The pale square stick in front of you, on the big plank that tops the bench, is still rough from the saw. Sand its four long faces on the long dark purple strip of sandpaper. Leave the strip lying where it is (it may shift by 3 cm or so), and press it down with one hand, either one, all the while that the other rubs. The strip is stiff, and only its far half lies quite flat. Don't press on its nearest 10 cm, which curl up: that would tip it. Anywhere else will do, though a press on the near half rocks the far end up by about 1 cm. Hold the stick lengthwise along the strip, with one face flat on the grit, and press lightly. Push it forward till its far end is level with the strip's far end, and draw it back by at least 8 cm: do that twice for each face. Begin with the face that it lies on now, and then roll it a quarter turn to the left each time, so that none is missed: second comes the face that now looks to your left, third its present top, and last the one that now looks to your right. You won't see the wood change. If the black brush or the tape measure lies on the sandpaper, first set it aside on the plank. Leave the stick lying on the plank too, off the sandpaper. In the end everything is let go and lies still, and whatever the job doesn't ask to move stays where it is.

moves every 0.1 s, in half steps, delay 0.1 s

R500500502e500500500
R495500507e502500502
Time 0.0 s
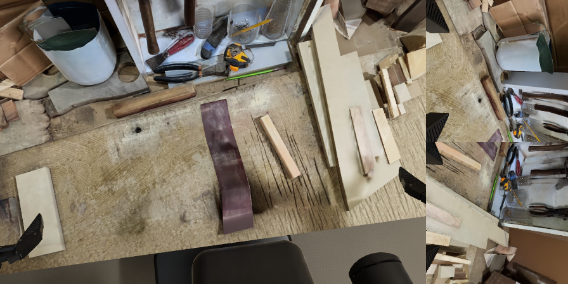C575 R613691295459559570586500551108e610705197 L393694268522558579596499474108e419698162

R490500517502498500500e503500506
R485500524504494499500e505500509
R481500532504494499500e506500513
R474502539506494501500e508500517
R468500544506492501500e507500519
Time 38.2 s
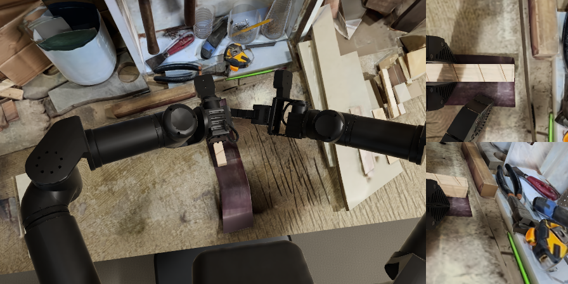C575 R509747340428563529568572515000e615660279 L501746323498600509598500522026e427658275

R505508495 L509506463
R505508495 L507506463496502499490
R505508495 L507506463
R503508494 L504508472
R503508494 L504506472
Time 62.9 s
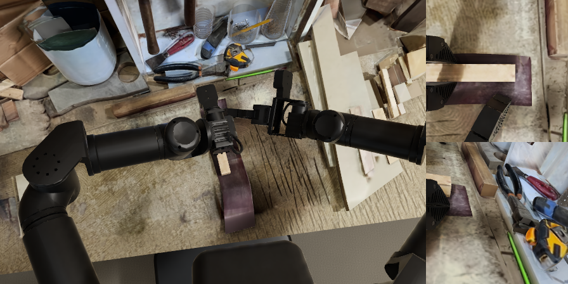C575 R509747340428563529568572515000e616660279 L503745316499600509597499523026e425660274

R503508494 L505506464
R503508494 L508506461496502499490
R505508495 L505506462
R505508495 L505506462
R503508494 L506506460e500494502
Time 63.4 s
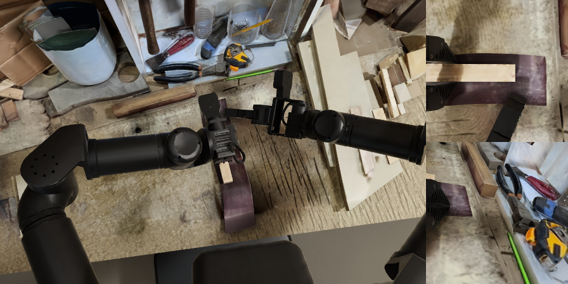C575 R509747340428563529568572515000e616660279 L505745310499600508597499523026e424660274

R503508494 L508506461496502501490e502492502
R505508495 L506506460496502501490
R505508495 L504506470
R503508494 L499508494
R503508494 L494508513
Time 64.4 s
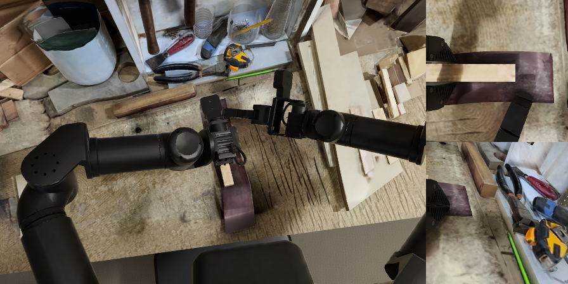C575 R509747340428563529568572515000e616660279 L506745309500600506598499521026e425659274

R505508495 L485506534
R503508494 L489506523
R503508494 L489506523
R505508495 L488506527
R503508494 L487506533
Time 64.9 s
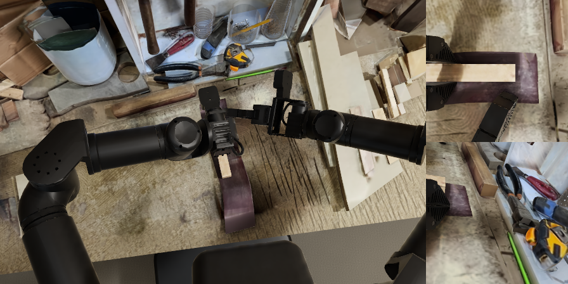C575 R509747340428563529568572515000e616660279 L504746315499600507598499521026e426658275

R503508494 L487506533502498500490
R505508495 L487506533
R505508495 L485506532
R503508494 L485506534502498502490
R503508494 L487506533
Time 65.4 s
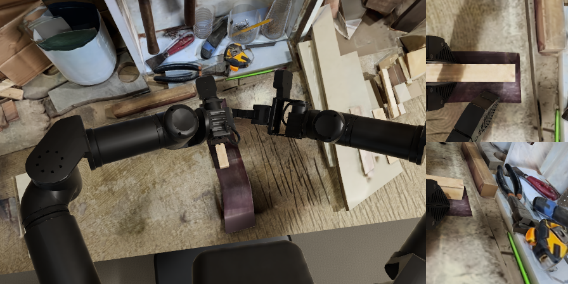C575 R509747340428563529568572515000e616660279 L503746322500600508598499521026e427658275

R505508495 L489506521
R505508495 L494506497e495516495
R503508494 L499506480e491516495
R503508494 L504506468
R505508495 L509506463
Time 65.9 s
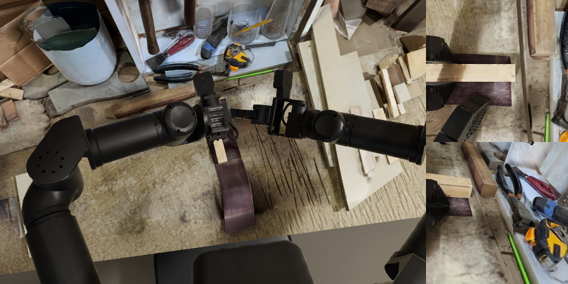C575 R509747340428563529568572515000e616660279 L501746324499600509597499523026e427659275

R503508494 L507506463
R503508494 L507506463
R505508495 L507506463
R503508494 L507508463
R503508494 L504508474
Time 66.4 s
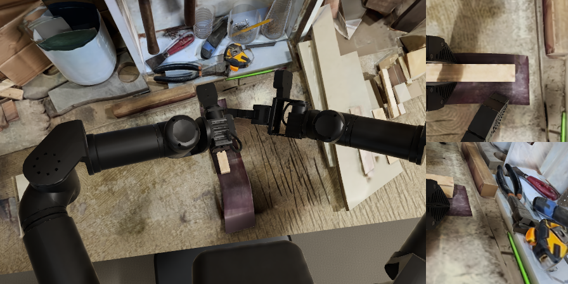C575 R509747340428563529568572515000e616660279 L503746317499600509597499523026e426660274

R505508495 L504506472496500501490
R505508495 L505506466
R503508494 L507506463496502499490
R503508494 L505506464
R505508495 L504506468
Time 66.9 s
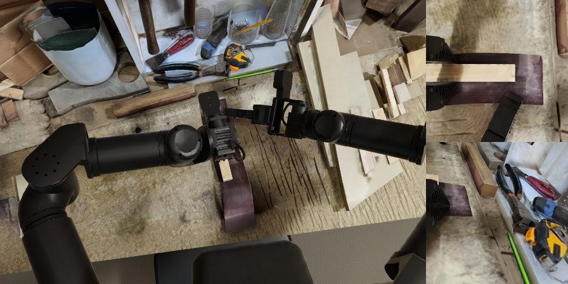C575 R509747340428563529568572515000e616660279 L505745311499600508597499523026e425660274

R503508494 L504506470e500494502
R503508494 L504506472e500492502
R505508495 L502506474496502501490
R505508495 L504506474
R503508494 L504506474
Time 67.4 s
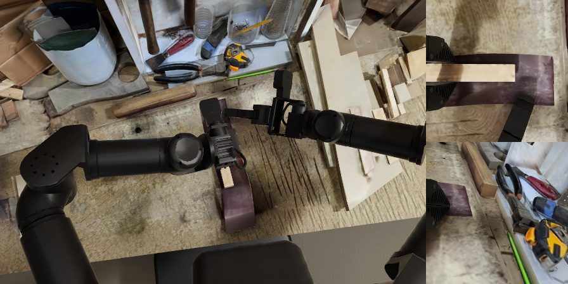C575 R509747340428563529568572515000e616660279 L506745307499600508597499523026e424659274

R503508494 L503506476
R505508495 L503506478
R505508495 L503506480
R503508494 L502506484
R503508494 L500494488
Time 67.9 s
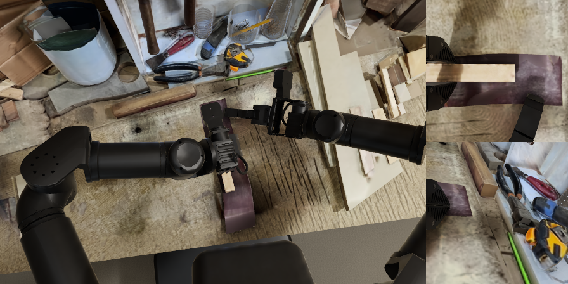C575 R509747340428563529568572515000e616660279 L506745304499600507597499523026e424659274

R505508495 L499482492
R503508494 L501476496e498478502
R503508494 L502482502e498482502
R505508495 L500492502
R505508495 L500500500
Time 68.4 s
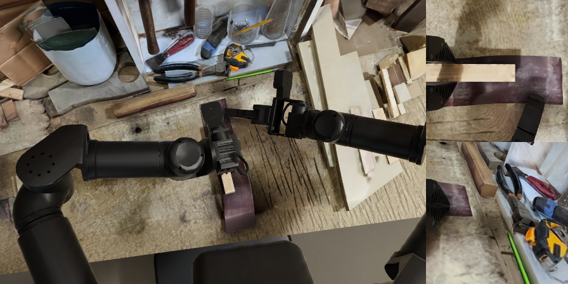C575 R509747340428563529568572515000e616660279 L506742302499600506598500522026e424657274

R503508494
R503508494
R505508495
R503508494
R503508494
R505508495
R503508496
R503508494
R503508494
R505508495
R505504495 L488498496
R503498494 L477498495
R503494496 L473500494
R503492496 L473500492
R502488498 L473498492
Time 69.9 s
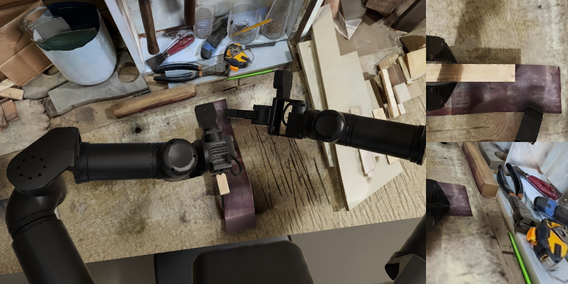C575 R509747339428564529569571514000e616659279 L502742301499600506597500522026e420656272

R500484502 L473498492
R499484504 L479500493502500500490
R497482506 L481504493
R499482506 L483506494
R497480506 L480506495e485488492
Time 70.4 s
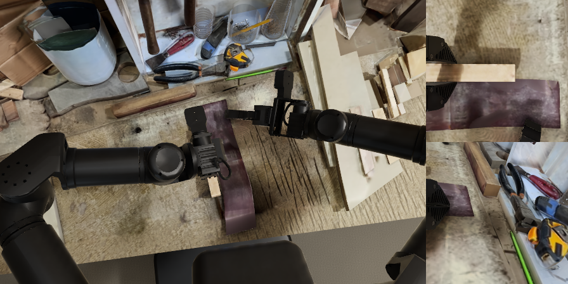C575 R510746338429565528570571514000e617658279 L496742300498600507597500523026e415656269

R499480506 L483506494e487486492
R497480506 L483506494502500500490
R497482506 L487506494
R497482506 L486506496
R499482506 L488504496
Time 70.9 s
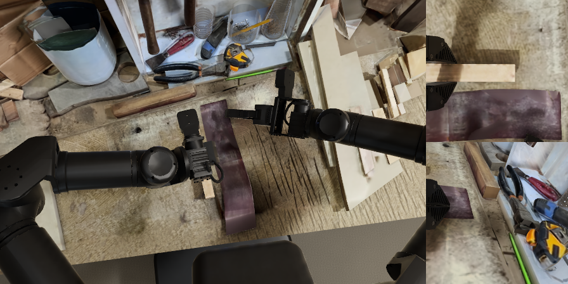C575 R510744338429565528570571514000e617658278 L491744299499600508597500523026e411654267

R497484506 L490504497
R497484506 L492504497
R497484506 L492502497
R497484508 L493502495
R499484506 L496502497
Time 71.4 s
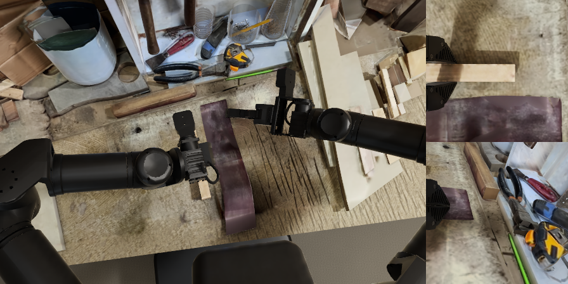C575 R510743338429565528570571514000e618657278 L489745299499600508597500523026e410654266

R499484504 L498504498
R501484504 Le504490503
R499484504 L500504498e504490503
R499484506
R499484506 L502502498
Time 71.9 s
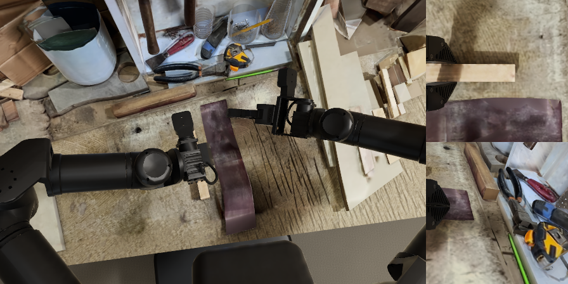C575 R511742337429565528570571514000e619657277 L488745299499600508597500523026e409653266

R499482506 L502502498
R499484506 L502504498
R499484504 L500504498
R501484504
R499484504 L500504500
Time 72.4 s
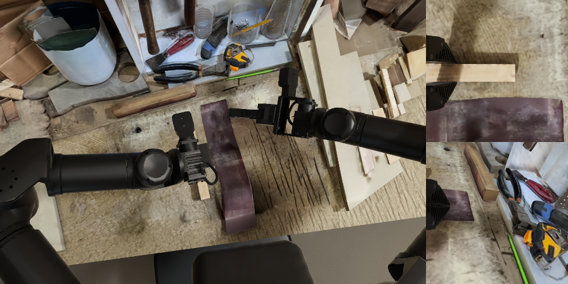C575 R512741337429565528569571514000e620656277 L489746298499600508597500522026e410653266

R499484506 L500504498
R499484506 L500506498
R499484506 L500506498
R497486506 L500504498
R497488506 L500504498
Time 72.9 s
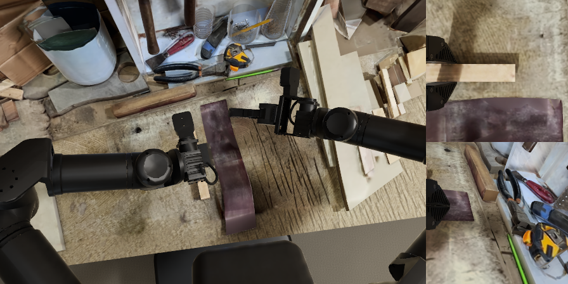C575 R512740337429565528570571514000e620656276 L489746299499600508597499522026e410654266

R497488506 L500504498
R497488506 L500504498
R497492504
R498496502
hold
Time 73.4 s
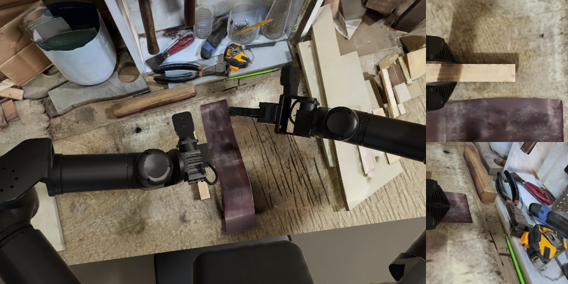C575 R512739337429564528569571514000e620655276 L489746299499600508597499522026e410654266

hold
L500502498500500500531
L500502498500500500531
L500500498500500500527
L502496502502500500512
L502496502
hold
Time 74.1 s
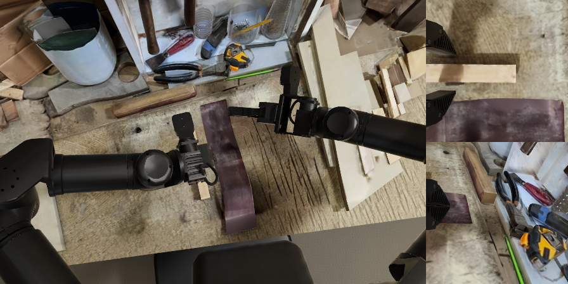C575 R512739338429564528569571514000e620655276 L489747298499600508597500523055e410654266

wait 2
R504492499500500500540 L500486502
R508484497500500500540 L500474502
R512480498500500500532 L500470502
R513480496500500500513 L500470500
R513482496 L500470500
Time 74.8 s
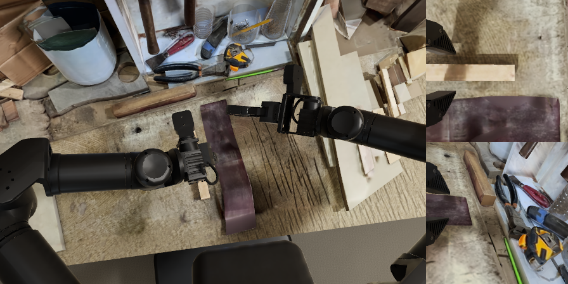C575 R513736337428564528569571514037e622654275 L489742298498600508597500523055e409652266

R506490497 L500482502
R506490499500500500521 L500482502500500500524
R511486495500500498521 L498474498500500500524
R512482498500500498516 L500468502500500500519
R511480495500500500506 L500470502500500500508
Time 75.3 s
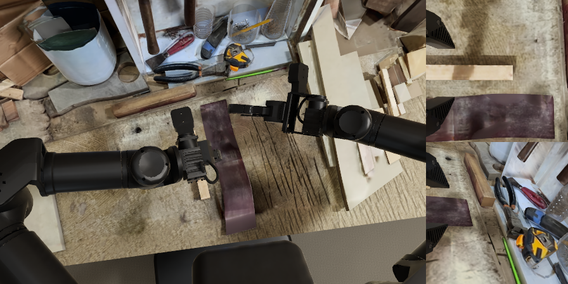C575 R516732336428564528569571514056e625653273 L489736298498600508597500522075e408649265

R512480498 L500470502
R508490497 L500482500
R502496500 L500492500
hold
hold
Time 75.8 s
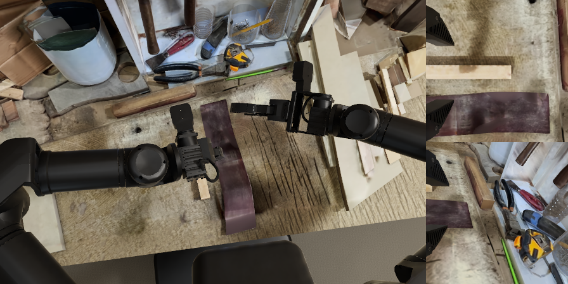C575 R517729336428564529569571514059e626651271 L489732298498600509597500522080e408647265

hold
hold
hold
hold
hold
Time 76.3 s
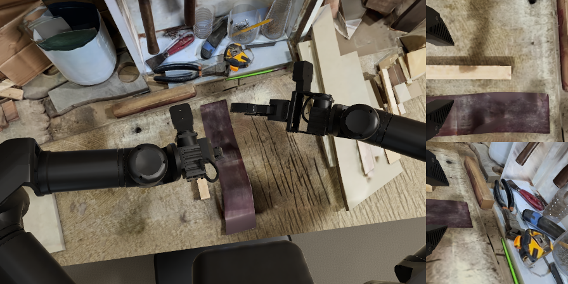C575 R517729336429564529569571514059e626651271 L489732298498600509597500522080e408647265

hold
hold
hold
hold
hold
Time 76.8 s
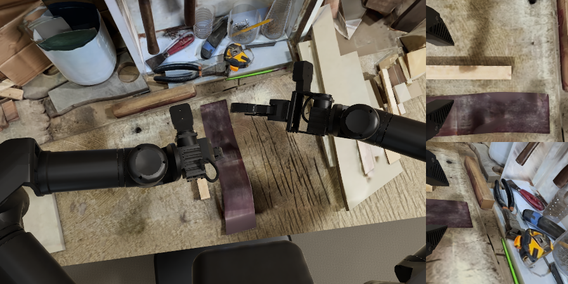C575 R517729336429564529569571514059e626651271 L489732298498600509597500522080e408647265

done
